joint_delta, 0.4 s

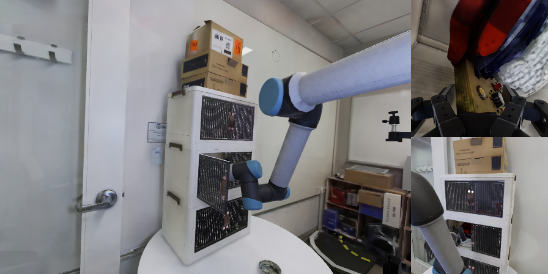R joints -188 6 64 -229 -55 56, 814 157 394, 84 45 -29, -6 -46 -89, 69. Camera 92 558 623, 86 -50 -3, -50 -86 5

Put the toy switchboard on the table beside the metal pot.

R500497504506489435494
